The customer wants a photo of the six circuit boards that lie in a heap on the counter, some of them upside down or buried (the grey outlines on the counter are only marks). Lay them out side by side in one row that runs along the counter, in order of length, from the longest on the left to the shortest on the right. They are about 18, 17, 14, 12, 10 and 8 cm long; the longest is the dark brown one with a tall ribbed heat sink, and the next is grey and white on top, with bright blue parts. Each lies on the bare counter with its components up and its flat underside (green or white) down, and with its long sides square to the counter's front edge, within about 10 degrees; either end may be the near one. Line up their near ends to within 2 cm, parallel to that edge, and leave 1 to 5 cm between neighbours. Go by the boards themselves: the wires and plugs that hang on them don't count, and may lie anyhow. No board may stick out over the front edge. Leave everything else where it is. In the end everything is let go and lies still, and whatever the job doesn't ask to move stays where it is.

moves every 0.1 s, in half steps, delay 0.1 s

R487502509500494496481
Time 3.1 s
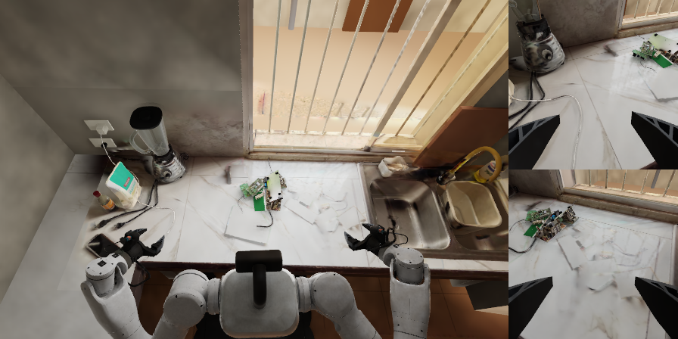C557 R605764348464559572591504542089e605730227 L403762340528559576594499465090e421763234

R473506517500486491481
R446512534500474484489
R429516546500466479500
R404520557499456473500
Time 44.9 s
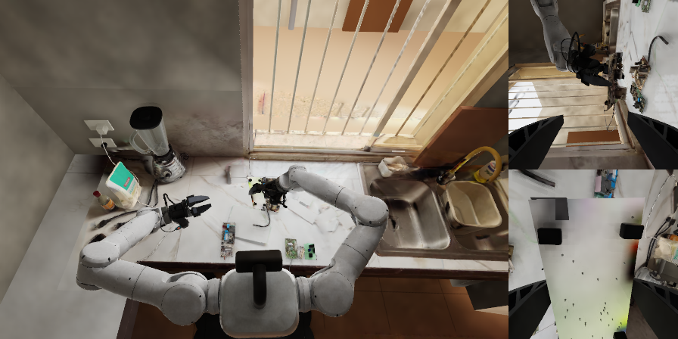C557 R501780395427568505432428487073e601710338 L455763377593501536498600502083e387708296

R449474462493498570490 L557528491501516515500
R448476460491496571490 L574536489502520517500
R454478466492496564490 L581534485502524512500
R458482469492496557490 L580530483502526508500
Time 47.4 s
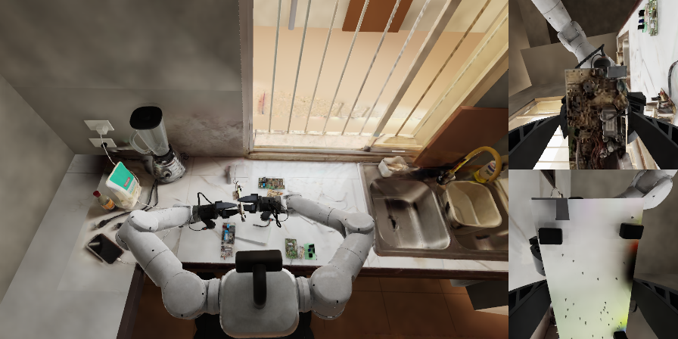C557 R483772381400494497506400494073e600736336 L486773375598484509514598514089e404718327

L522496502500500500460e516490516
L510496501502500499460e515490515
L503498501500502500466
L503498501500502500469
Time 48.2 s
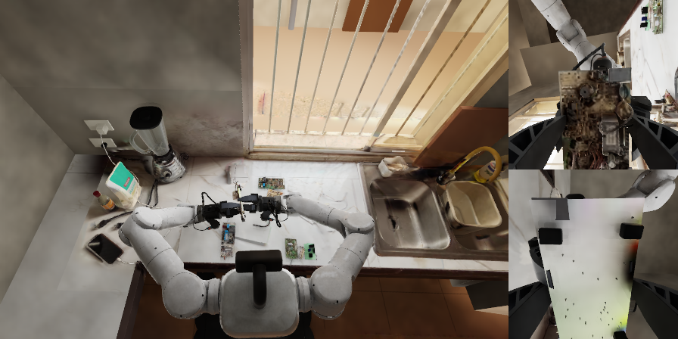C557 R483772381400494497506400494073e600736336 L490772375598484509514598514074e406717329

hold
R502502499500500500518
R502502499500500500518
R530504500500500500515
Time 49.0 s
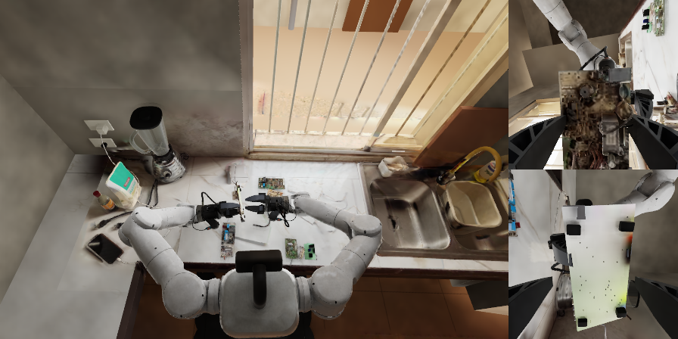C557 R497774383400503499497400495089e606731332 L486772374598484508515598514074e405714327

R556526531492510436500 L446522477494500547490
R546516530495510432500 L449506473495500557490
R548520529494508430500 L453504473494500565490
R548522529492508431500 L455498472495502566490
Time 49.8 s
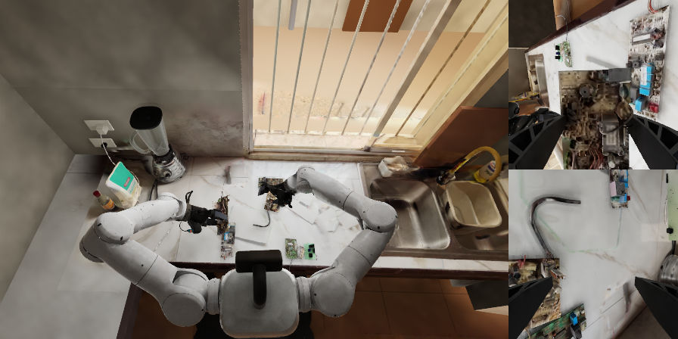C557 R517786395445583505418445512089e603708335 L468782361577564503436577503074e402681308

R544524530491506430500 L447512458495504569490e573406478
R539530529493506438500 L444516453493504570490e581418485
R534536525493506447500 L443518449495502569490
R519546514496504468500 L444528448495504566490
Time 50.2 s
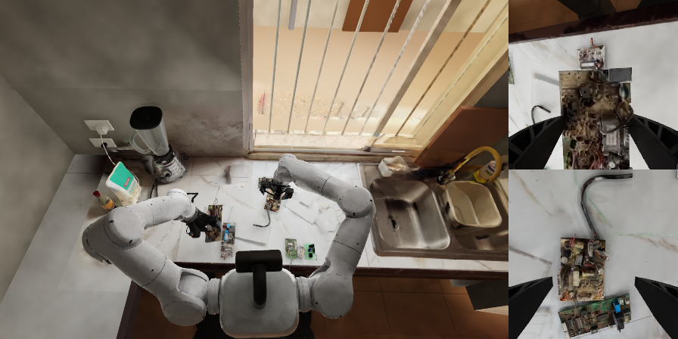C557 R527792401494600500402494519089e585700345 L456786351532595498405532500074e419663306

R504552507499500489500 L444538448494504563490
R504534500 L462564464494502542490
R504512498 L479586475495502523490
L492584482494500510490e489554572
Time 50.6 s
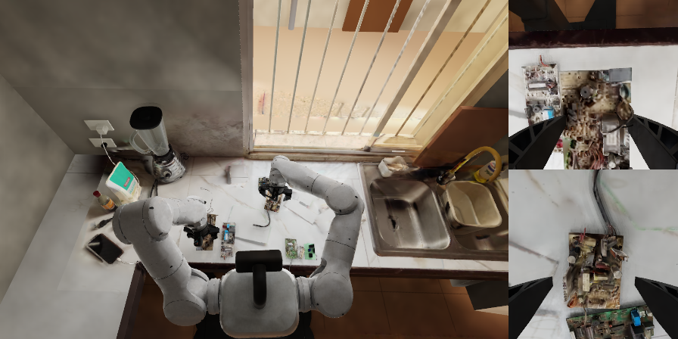C557 R528798401498600499402498520089e579702348 L448797345501600497400501501074e434659314

L498572488e475554557
L502552495
L498538492
L498520496499500498517
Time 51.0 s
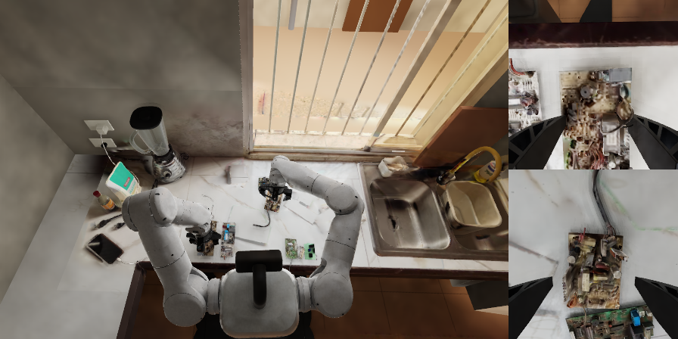C557 R528798401498600500402498520089e579702348 L448807344500600495400500501074e433666323

L497508499500500500517
L496502500498498501514
L496502497
hold
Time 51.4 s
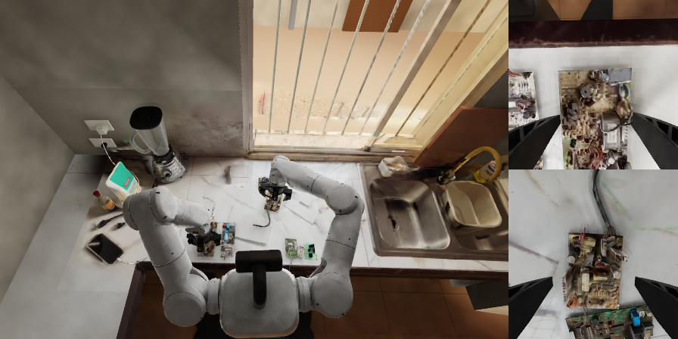C557 R528798401498600500402498520089e579702348 L448809344500600494400500501089e432668324

hold
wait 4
R496522502501502497500 L498480501
R495544503502504495500 L498460501
R496558500 L499434507
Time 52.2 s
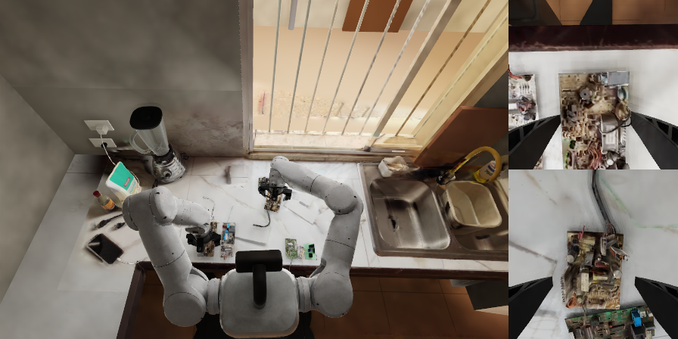C557 R527802402500600500402500521089e577704348 L448806343500600493400500501089e432665321

R498556501 L499420507
R501534502 L499430510e488462436
R500512500 L499446510e485474449
L506472506
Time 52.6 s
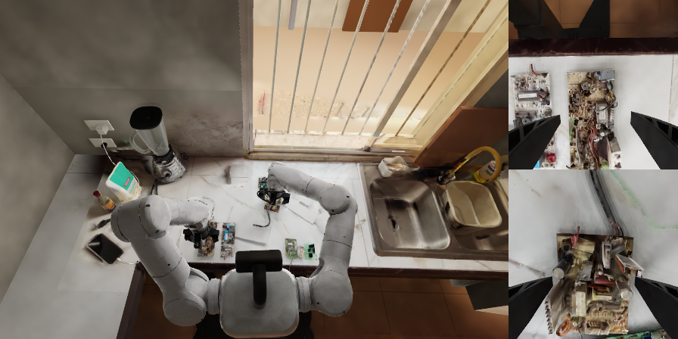C557 R527809402501600500402501521089e575708350 L447794343499600493400499501089e432659312

L503488505
hold
hold
hold
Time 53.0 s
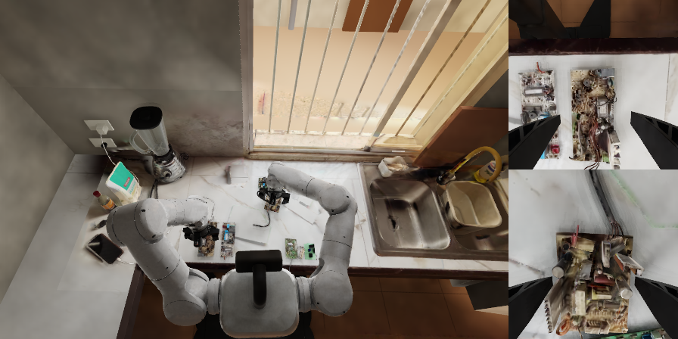C557 R527809402501600500402501521089e575708350 L448791344500600494400500501089e431658310

hold
R500502500
R500506500
R500506500
R500506500
R500506500
R502508499
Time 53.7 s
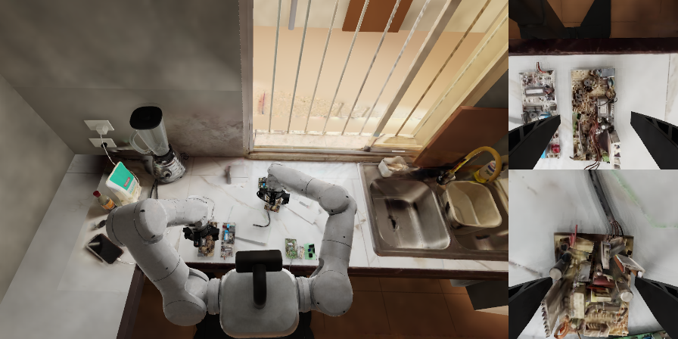C557 R527811402500600500402500521089e575709350 L448791344500600494400500501089e431658309

R502508499
R503508501
R500500500
R500500500
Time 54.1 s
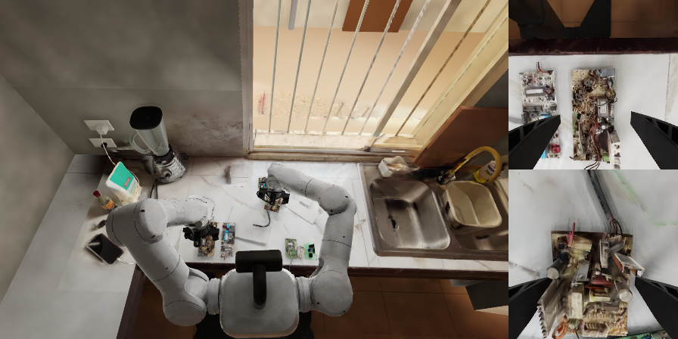C557 R527811403500600501402500521089e574709350 L448791344500600494400500501089e431658309

hold
hold
R501502497500500500460
R501502497500500500460
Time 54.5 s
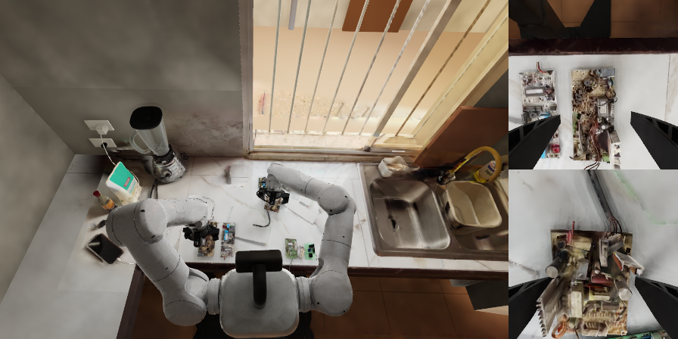C557 R527811403500600501402500521078e574709350 L448791344500600494400500501089e431658309

R501502497500500500470
R502502499500500500470
R502502499500500500470
hold
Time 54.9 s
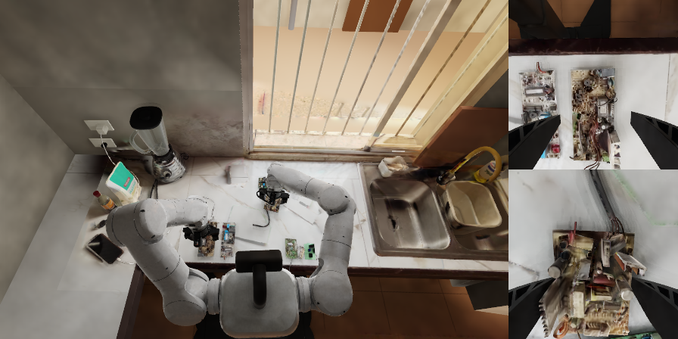C557 R527811403500600501402500521078e574709350 L448791344500600494400500501089e431658309

R502488499
R502474499
R499444503
R497424504
R493414483502498504490
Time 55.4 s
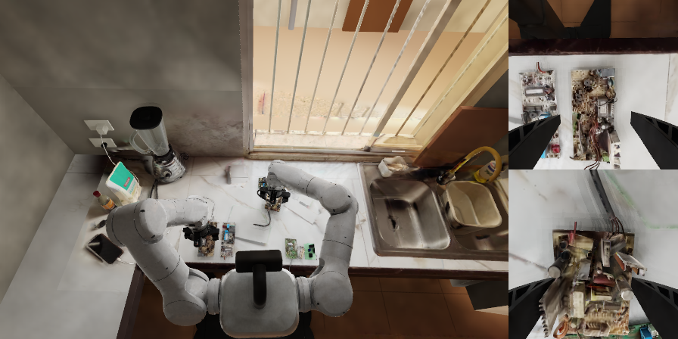C557 R527804402501600500402501521078e576705349 L448791344500600494400500501089e431658309

R493416463501496502490
R489440422501492502490
R484462392501488502490
R484480372500486500490
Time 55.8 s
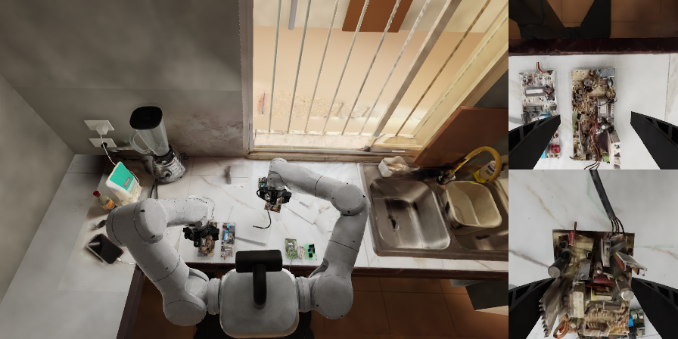C557 R526791390500600500402500518078e583696345 L448791344500600494400500501089e431658309

R485482373501486502490
R484490372501484502490e538488477
R485496373501486502490
R485510378500486500490
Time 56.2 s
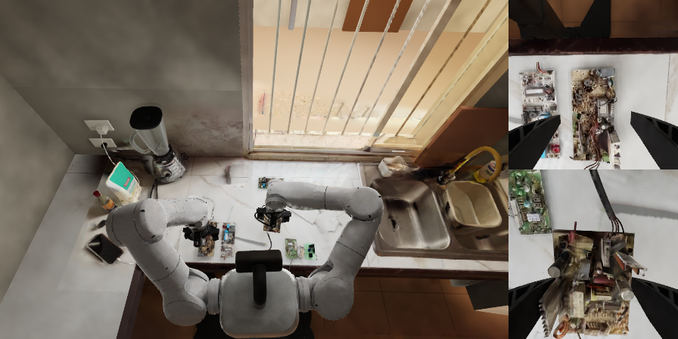C557 R523790361500600500400500508078e590692340 L448791344500600494400500501089e431658309

R485522385502486499490
R489550422501490502490
R493576454500492500490
R501578481
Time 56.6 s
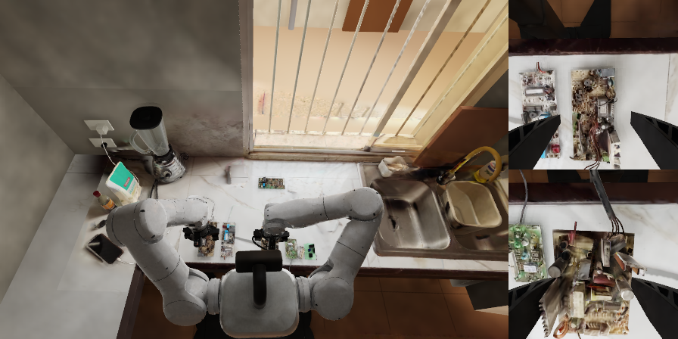C557 R521797346500600501400500502078e590694340 L448791344500600494400500501089e431658309

R500566491e485542522
R501546502e493534513
R500534500
R499516503
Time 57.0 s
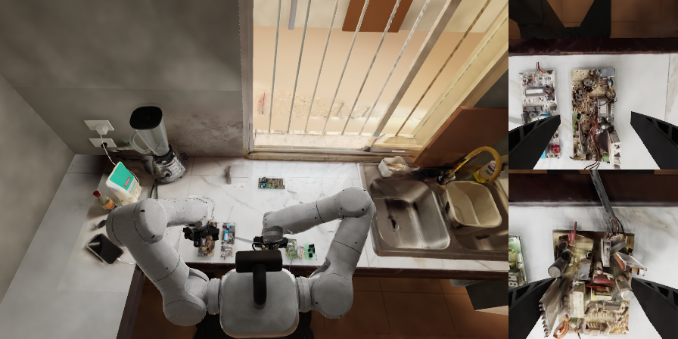C557 R521810344500600500400500501078e587701344 L448791344500600494400500501089e431658309

R499504503
R498498505
R498498505
R497498504
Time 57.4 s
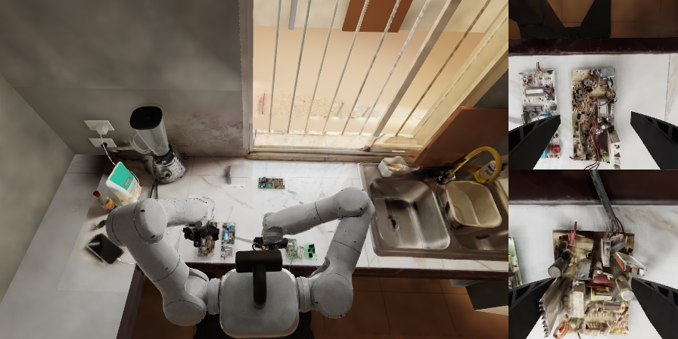C557 R521810344501600500400501501078e586702345 L448791344500600494400500501089e431658309

hold
hold
R498498501501500502514
R498498501501500502513
R500476500500500500511
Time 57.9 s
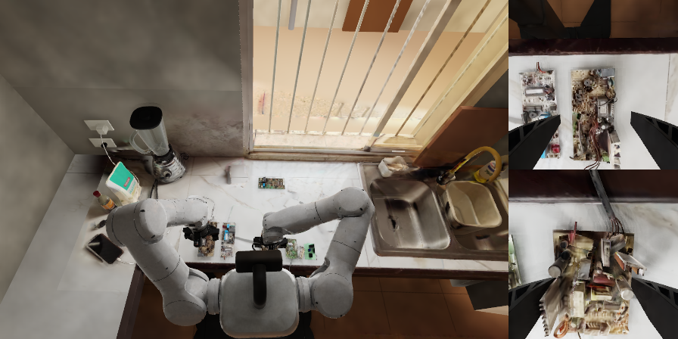C557 R521810344500600501400500501083e586701344 L448791344500600494400500501089e431658309

R500452500
R498424508501496502500
R499408514504492503500
R498426551513476507492
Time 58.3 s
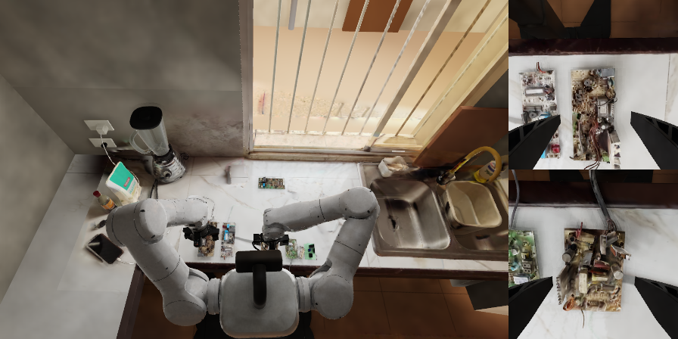C557 R521797345500600501400500498089e590696341 L448791344500600494400500501089e431658309

R497454582517458511492
R500474600520452512495
R505482605522450511500
R507488604519450510500
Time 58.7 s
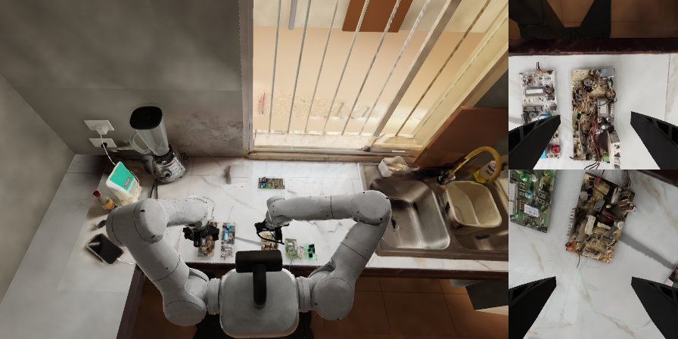C557 R520790361491599513406495467082e596693336 L448791344500600494400500501089e431658309

R508492605516450507500
R509496607514450504500
R507498608512450500500
R507502608508450498500
